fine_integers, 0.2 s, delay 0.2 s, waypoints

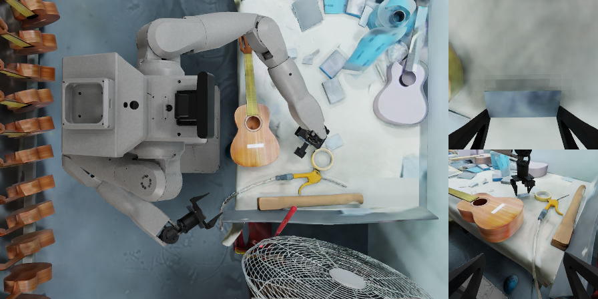R 160 -334 198, 79 52 -33, 56 -83 2, 89. L 568 -59 26, 1 0 -100, -83 56 -1, 74. Camera 185 -120 1992, 1 0 -100, 100 0 1
16040,-33354,19813,-22260,-6997,-15886,8898,56776,-5858,2565,-14678,27705,-50,7426

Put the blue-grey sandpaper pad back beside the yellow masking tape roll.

16051,-33336,19853,-22378,-6964,-15927,8873,56835,-6192,1479,-14598,27727,-51,6973
